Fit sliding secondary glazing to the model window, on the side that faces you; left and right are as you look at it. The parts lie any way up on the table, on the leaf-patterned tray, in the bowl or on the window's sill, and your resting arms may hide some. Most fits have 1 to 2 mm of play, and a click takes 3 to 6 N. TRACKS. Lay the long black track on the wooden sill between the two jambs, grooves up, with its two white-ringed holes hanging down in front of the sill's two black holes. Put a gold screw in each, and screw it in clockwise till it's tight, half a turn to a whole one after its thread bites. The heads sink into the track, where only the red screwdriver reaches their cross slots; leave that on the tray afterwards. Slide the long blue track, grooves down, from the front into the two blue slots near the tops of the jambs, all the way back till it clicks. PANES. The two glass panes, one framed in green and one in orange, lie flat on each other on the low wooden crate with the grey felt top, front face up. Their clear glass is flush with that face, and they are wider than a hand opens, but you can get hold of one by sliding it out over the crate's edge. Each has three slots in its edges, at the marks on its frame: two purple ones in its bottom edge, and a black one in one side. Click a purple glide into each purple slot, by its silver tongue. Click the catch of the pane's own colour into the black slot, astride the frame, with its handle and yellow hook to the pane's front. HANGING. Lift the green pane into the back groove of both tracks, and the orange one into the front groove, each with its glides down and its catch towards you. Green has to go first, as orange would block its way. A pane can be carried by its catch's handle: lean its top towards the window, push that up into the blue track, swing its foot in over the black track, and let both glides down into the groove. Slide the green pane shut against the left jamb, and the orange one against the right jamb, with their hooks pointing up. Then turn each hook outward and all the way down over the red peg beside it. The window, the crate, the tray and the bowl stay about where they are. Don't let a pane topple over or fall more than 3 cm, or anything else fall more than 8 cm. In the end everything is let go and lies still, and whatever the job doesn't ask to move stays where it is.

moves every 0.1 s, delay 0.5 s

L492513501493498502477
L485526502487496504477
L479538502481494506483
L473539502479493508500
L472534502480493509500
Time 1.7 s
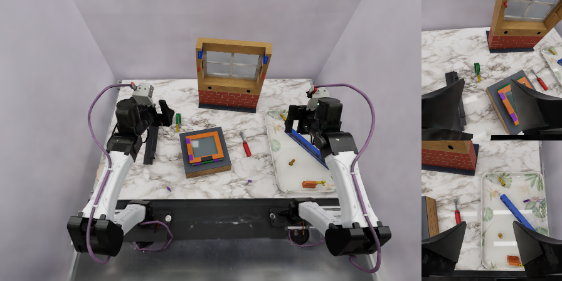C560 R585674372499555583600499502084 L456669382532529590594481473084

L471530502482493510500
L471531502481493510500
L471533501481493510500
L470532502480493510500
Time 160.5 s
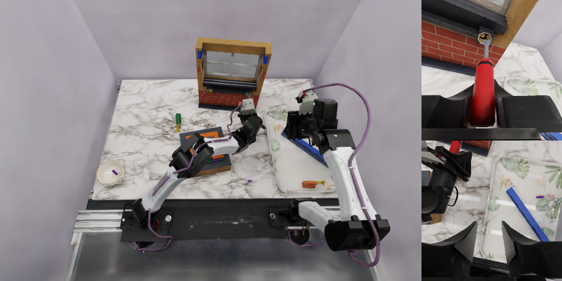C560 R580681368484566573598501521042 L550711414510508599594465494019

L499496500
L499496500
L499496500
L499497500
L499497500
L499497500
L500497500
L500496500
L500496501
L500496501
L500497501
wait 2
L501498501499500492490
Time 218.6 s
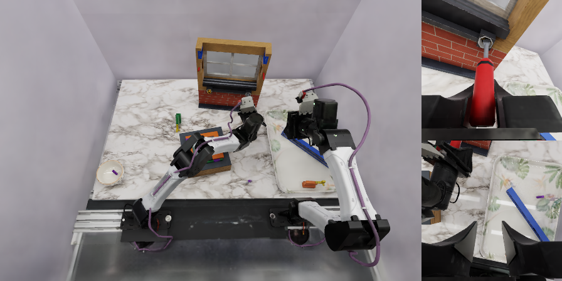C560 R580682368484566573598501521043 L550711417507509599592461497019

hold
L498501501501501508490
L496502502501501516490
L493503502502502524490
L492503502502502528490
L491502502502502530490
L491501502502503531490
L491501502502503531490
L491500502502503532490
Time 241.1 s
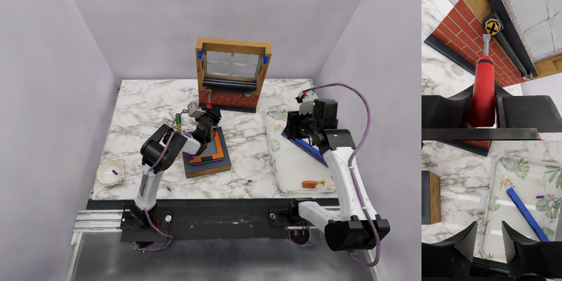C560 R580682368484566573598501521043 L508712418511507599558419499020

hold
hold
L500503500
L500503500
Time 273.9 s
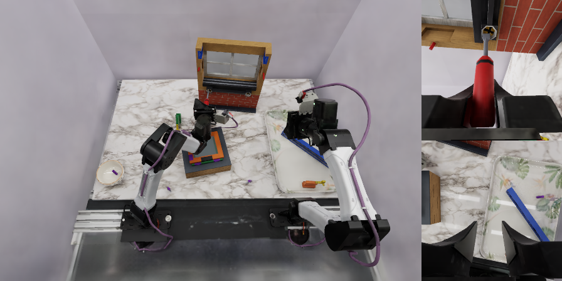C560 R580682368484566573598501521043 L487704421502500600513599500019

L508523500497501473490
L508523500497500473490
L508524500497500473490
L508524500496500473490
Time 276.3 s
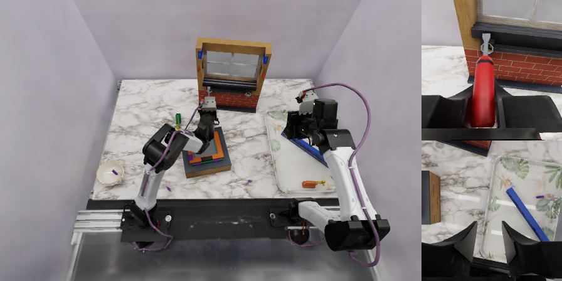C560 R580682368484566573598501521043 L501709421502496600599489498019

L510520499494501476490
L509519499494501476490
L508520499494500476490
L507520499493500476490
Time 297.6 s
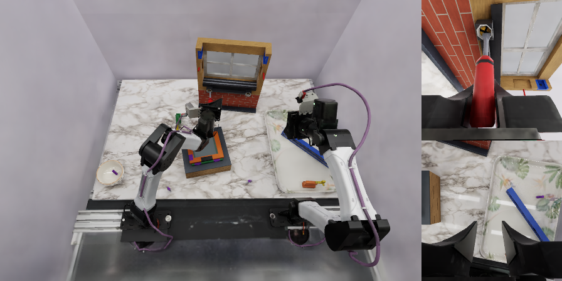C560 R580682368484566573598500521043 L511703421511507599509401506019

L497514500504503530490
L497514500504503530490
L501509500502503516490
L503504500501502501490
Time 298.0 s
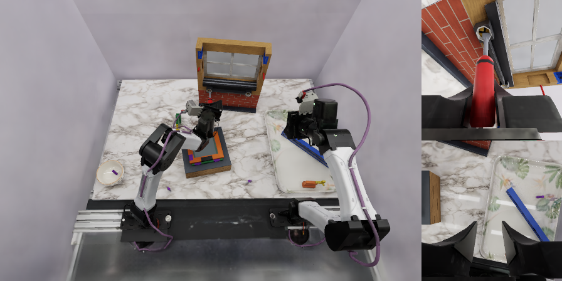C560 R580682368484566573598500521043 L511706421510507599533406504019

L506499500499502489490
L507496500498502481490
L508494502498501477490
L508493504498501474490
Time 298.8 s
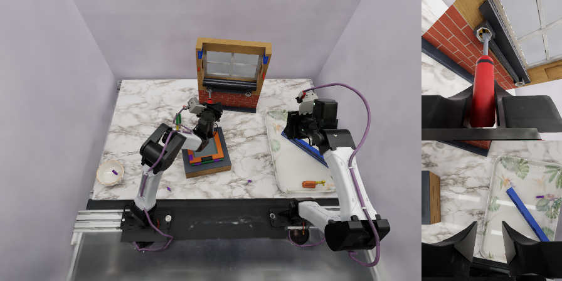C560 R580682368484566573598500521043 L510708421509507599552414501019

L498511504503503525490
L498511504503503528490
L497511504503504528490
L497512503503504529490
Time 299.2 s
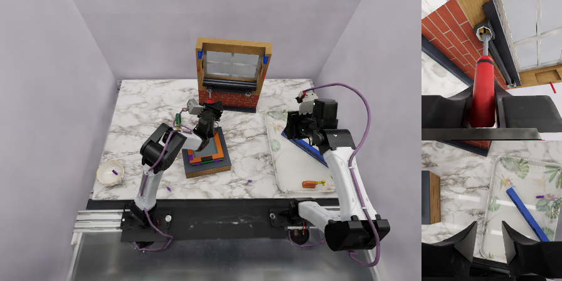C560 R580682368484566573598500521043 L510707421510507599542409502019

L496511503503504529490
L495510502503504529490
L497508501503504522490
L496507500503504522490
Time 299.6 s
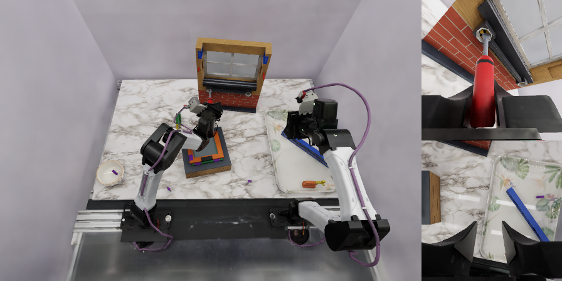C560 R580682368484566573598500521043 L509709422509507599560420500019

L496507499503505523490
L497506499503505519490
L496506499503505520490
L495506500503505522490
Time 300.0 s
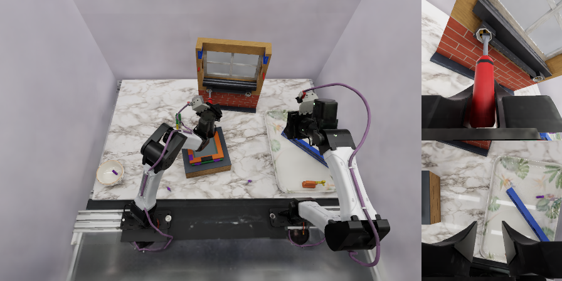C560 R580682368484566573598500521043 L507712422508507599577437499019

L497505500503505518490
L499504500502504512490
L501503500502504506490
L502503499501504503490
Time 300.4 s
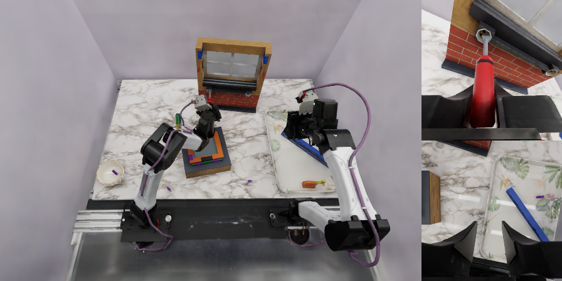C560 R580682368484566573598500521043 L506713422508508599588452497019

L502502499501504502490
L500500500500500500490
hold
hold
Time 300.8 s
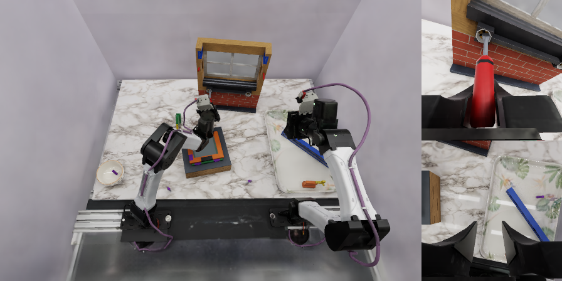C560 R580682368484566573598500521043 L504714422508508599594466495019

hold
hold
hold
hold
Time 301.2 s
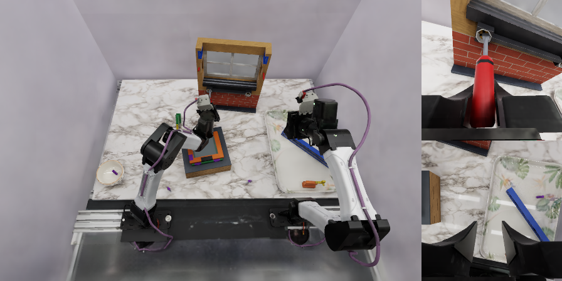C560 R580682368484566573598500521043 L504714422508508599594468495019

hold
L497501501501500508490
L494502502501501516490
L491503502502501523490
L489503502502502528490
L488502502503502530490
L487501503503502531490
L487500503503503532490
L487499503503503532490
L487498503503503532490
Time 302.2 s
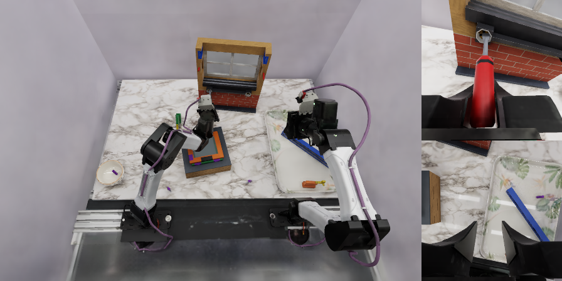C560 R580682368484566573598500521043 L503714422507508599597478494019

L487498503503503532490
L488496503503504532490
L488496503503504532490
L488495503503504532490
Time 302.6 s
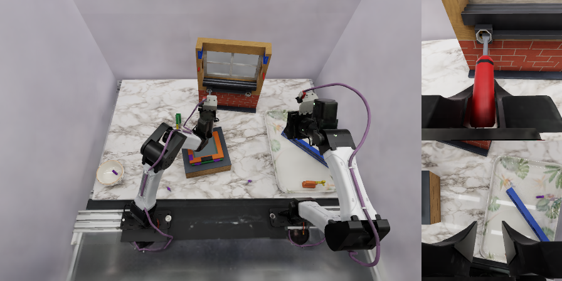C560 R580682368484566573598500521043 L500715422507508599600505493019

L488494503503504532490
L489493503503504531490
L489492503503504531490
L490491503502505531490
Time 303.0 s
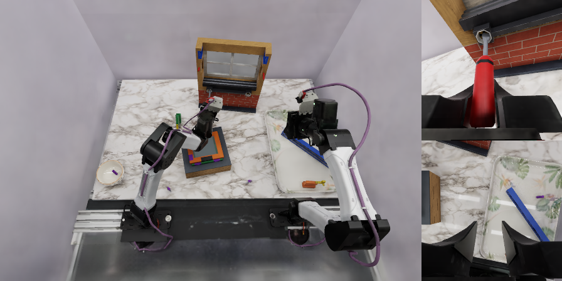C560 R580682368484566573598500521043 L496714423506508600594533492019

L491490503502505531490
L491489503502505532490
L492489503502505532490
L493488503502505532490
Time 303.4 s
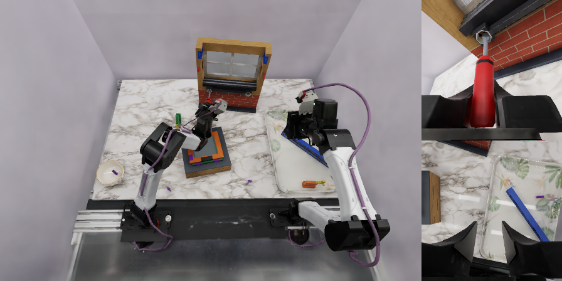C560 R580682368484566573598500521043 L493713423505508600581558491019

L494487503501505532490
L495487503501505532490
L495486503501505532490
L496486503501506533490
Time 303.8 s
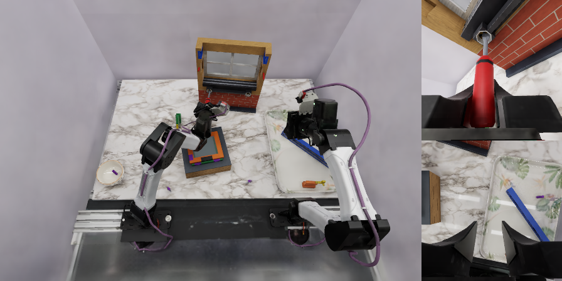C560 R580682368484566573598500521043 L491711424505507600563577492019

L497485503500506533490
L499485503500506533490
L500485504500506533490
L501485504500506533490
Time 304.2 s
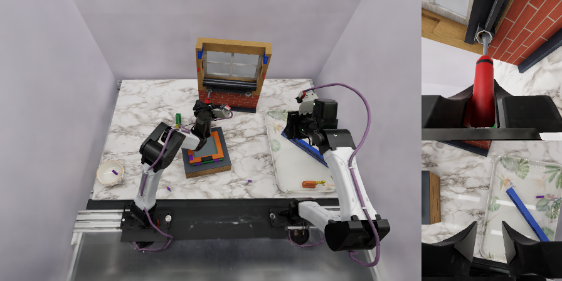C560 R580682368484566573598500521043 L489709424504506600539592493019

L502485504500506533490
L503485504500506533490
L504485504500506534490
L500500500500500500490
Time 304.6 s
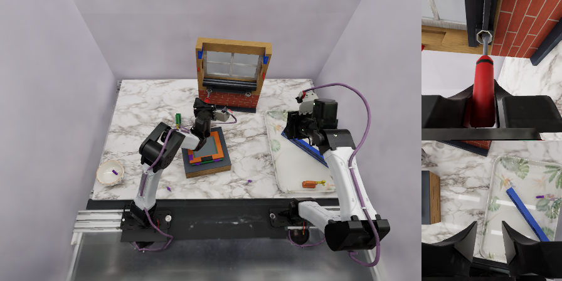C560 R580682368484566573598500521043 L488706424504505600512599494019

L500500500500500500490
L499501500500499497490
hold
hold
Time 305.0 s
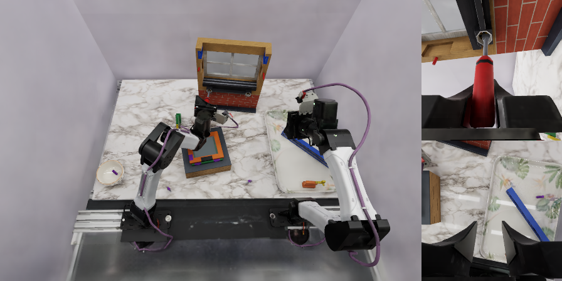C560 R580682368484566573598500521043 L488703424505505600488599496020

R494503504494501505500 L498501496500499497490
R488506508488502511500 L498502492500499495490
R484508511483503515500 L497502487500499494490
R480509510481503519500 L494503483499499492490
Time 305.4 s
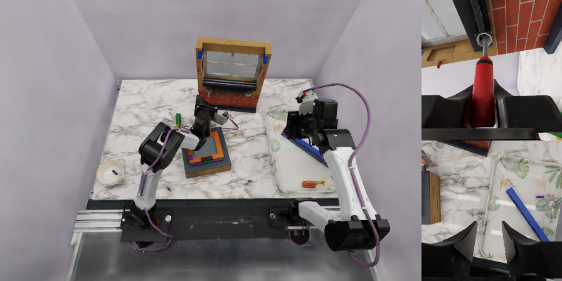C560 R580682368484566573598500521043 L489703424506505600484599496020

R478509506480503520500 L492497473500499492490
R477508504480503521500 L492490465500499493490
R476507504480503522500 L493473469505500488490
R476508504479503522500 L494456478510500482490
R482505500484503517500 L493458488510498483490
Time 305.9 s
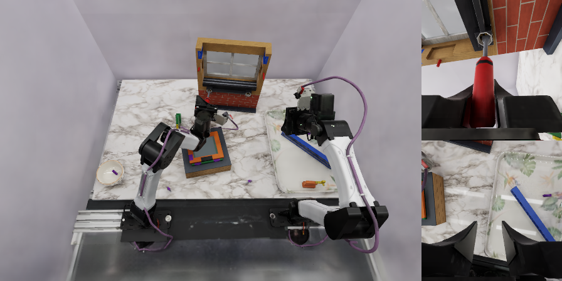C560 R578683372481572567598509519043 L488703424506504600486599497020

R482504500484503517500 L492457490511499481490
R481503500483503518500 L492459490511500480490
R484500500486502515500 L491469491508499484490
R483503502484502516500 L492463490510500482490
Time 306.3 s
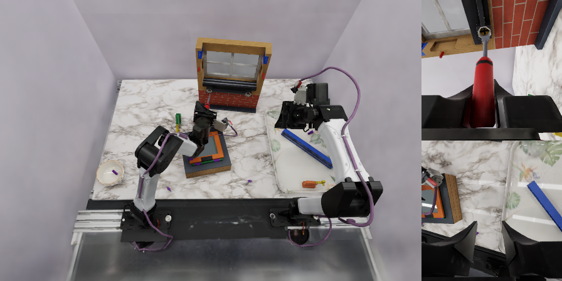C560 R572687375470579554595528512043 L489702415510503599492600498020

R481504500482502517500 L492458490511501480490
R484500500486502515500 L493467491509500483490
R483502501484502516500 L493460491510501481490
R481502500482503518500 L494455490512502479490
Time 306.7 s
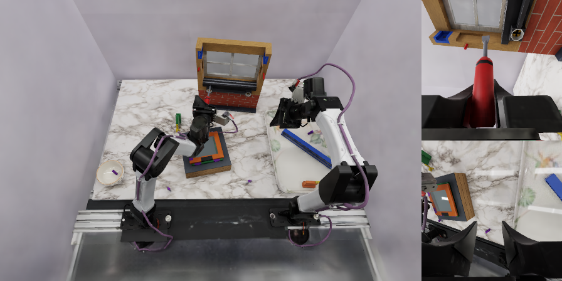C560 R568689378460581544591542504043 L489689414510490599508599509020

R484499500485502515500 L495462492510501483490
R488499497489502512500 L495453491512502480490
R492497492493501508500 L496448491513502478490
R495493492495501506500 L496456492511502481490
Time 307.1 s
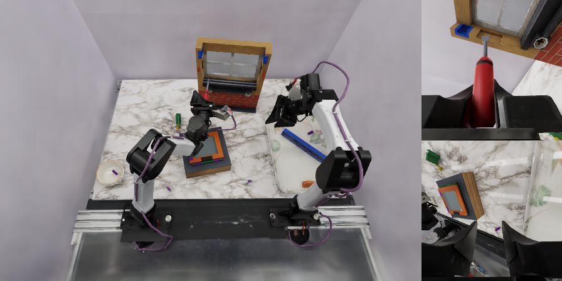C560 R564691380452581534585552497043 L488680412509479597523596519020

R496494493496500505500 L496450491512502479490
R496495493496500504500 L495449490513502478490
R497495494497500503500 L495459492510501482490
R498496497 L495455491511502480490
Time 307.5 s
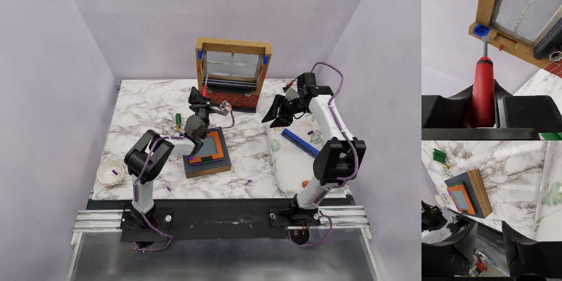C560 R561693382445579527580559489043 L487671411507469595536589527020

R499497499 L494453490511502479490
L494461492509502482490
L494456491510502481490
L494454491511502480490
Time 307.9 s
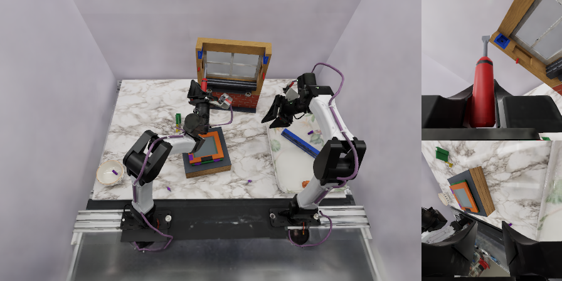C560 R560692381443578525578562487043 L488660410503457590551578536020

L495462493508502483490
L496459492510503481490
L496462493509503481490
L497471495507502485490
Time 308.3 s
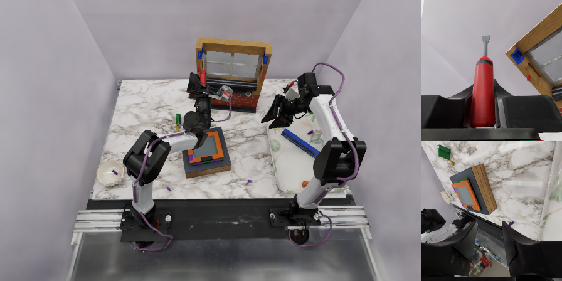C560 R560691380441577524577563486043 L487649408498447585563565542020

L499468495507503483490
L502471497507503483490
L503480500504503487490
L512492494499503489490
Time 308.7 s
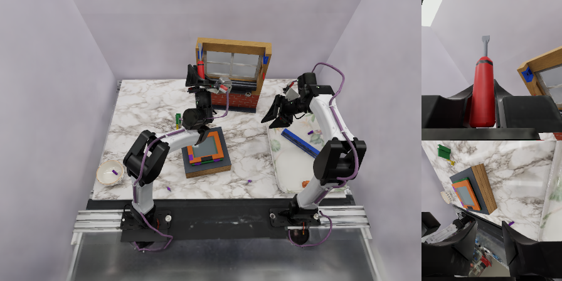C560 R560691380441577524577563486043 L486636406490438578574548548020

L521508489492503492490
L527525488485502498490
L526535488481501505490
L516537495482498509490
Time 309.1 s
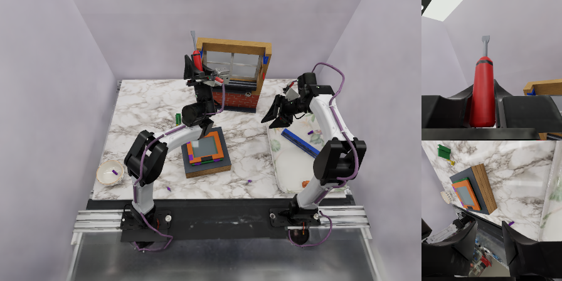C560 R560691380441577524577563486043 L485622403479431569581527551020

L512544497479496514490
L511543496478496516490
L511538495480497515490
L515539492479498516490
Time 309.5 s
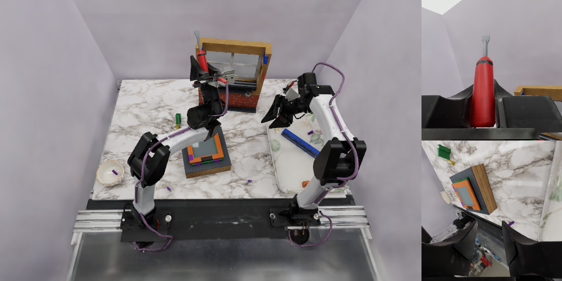C560 R560691380441577524577563486043 L492622398477434572586520546020

L516541492478498517490
L512539494479497517490
L513543493478497518490
L513546492478497519490
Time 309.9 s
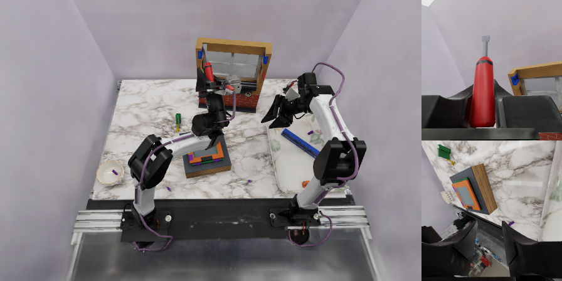C560 R560691380441577524577563486043 L496634396481444581584533543020

L511542492480497518490
L512544491479498518490
L511546490478497519490
L508541491480497517490
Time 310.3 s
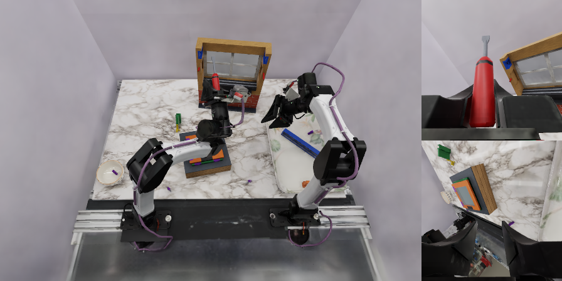C560 R560691380441577524577563486043 L501643393486455588581547536020

L510545490480498517490
L510548489479498517490
L507545490481498515490
L508548488480497516490
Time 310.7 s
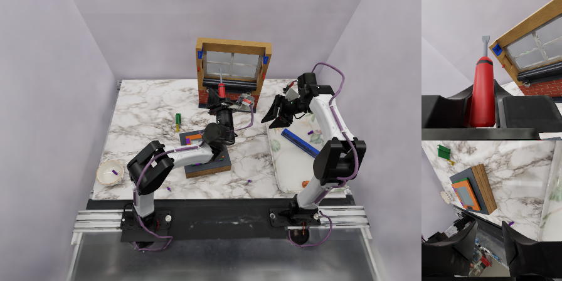C560 R560691380441577524577563486043 L506653391491468594574561528020

L508551487479497517490
L505545488481496515490
L509546488481497514490
L513546489482497512490
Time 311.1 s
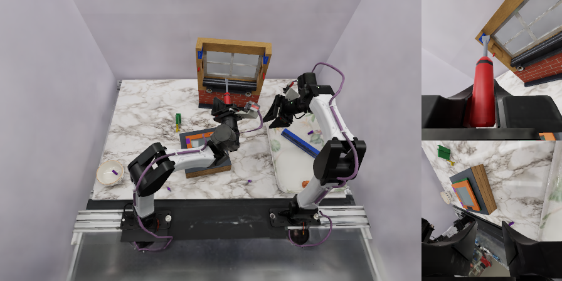C560 R560691380441577524577562486043 L510663388494482598565574518020

L515550490482498512490
L520554491485499509490
L522554492488501506490
L525550494491501502490
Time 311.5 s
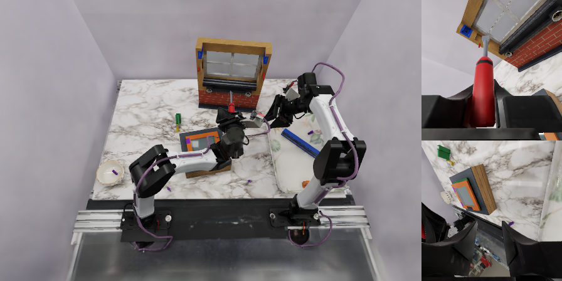C560 R560691380441577524577562486043 L514674385496497600556583505020

L519536495493501501490
L523528499497502494490
L528523501500504489490
L527520502502503487490
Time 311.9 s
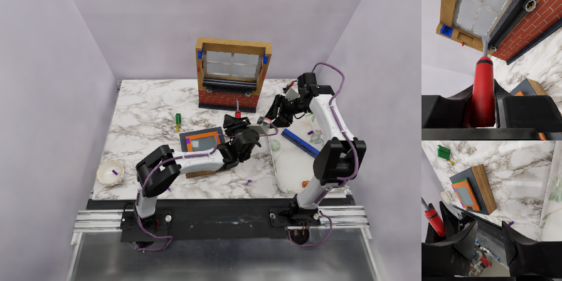C560 R560691380441577524577562486043 L522685383498509600552585493020

L531519503503504485490
L530515503504504484490
L529509504505504483490
L520505503504503486490
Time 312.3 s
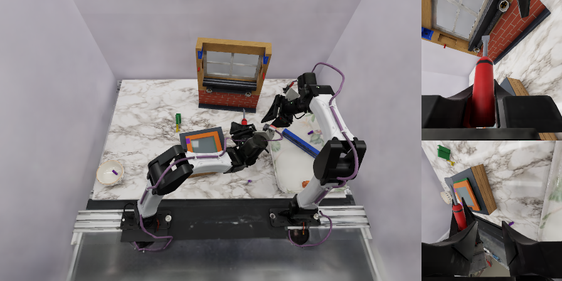C560 R560691380441577524577562486043 L529695382502515599553584487020

L517504502504502488490
L515504501503502490490
L515505501503501491490
L514508500502501493490
